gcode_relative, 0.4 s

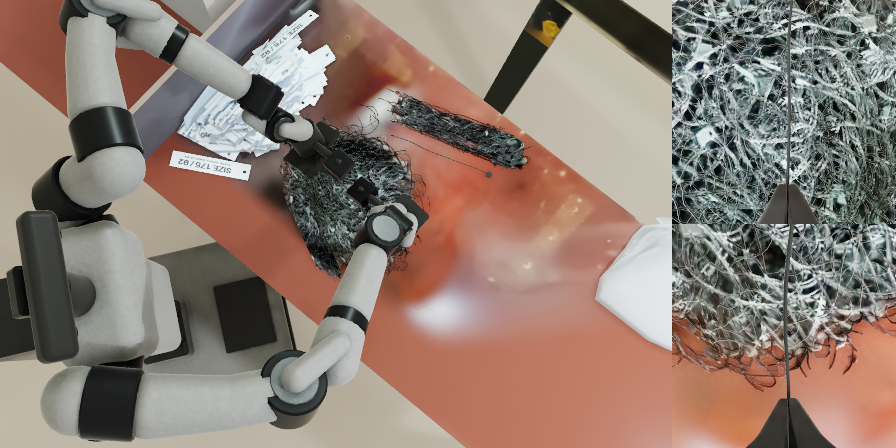R 473 34 112, 0 0 -100, 84 55 0, 0. L 385 175 108, 32 -48 -82, -83 -56 0, 0. Camera 312 -140 1368, 5 17 -98, 97 -23 0

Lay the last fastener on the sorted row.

T1 G91 G1 X0.0 Y0.0 Z0.0 A-0.5 B0.0 C0.0 S12.2
T2 G91 G1 X0.0 Y0.2 Z0.0 A0.0 B0.0 C0.0 S0.0
